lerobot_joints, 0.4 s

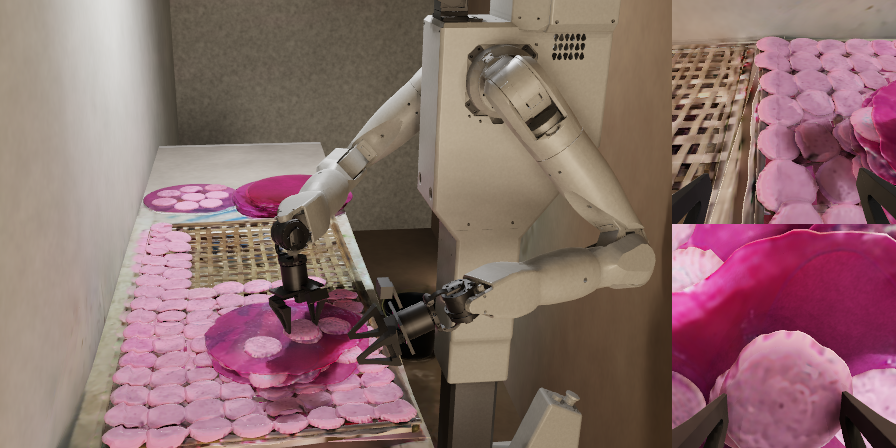R joints -46 -6 76 79 31 -41 82, 452 213 93, -11 13 -99, 90 44 -4, 67. L joints -38 8 33 -122 17 22 22, 361 474 179, 92 4 -38, 4 -100 0, 89. Camera 547 1796 909, -10 -93 -34, -99 11 0
{"right_j1.pos": -46.1, "right_j2.pos": -5.8, "right_j3.pos": 76.0, "right_j4.pos": 78.8, "right_j5.pos": 30.6, "right_j6.pos": -41.0, "right_j7.pos": 81.6, "right_grip.pos": 74, "left_j1.pos": -38.3, "left_j2.pos": 8.0, "left_j3.pos": 33.3, "left_j4.pos": -121.8, "left_j5.pos": 17.0, "left_j6.pos": 22.1, "left_j7.pos": 22.4, "left_grip.pos": 99}

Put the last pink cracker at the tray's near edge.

{"right_j1.pos": -45.1, "right_j2.pos": -13.4, "right_j3.pos": 76.5, "right_j4.pos": 87.4, "right_j5.pos": 30.2, "right_j6.pos": -37.4, "right_j7.pos": 82.5, "right_grip.pos": 72, "left_j1.pos": -38.3, "left_j2.pos": 8.0, "left_j3.pos": 33.3, "left_j4.pos": -121.8, "left_j5.pos": 17.0, "left_j6.pos": 22.1, "left_j7.pos": 22.4, "left_grip.pos": 99}
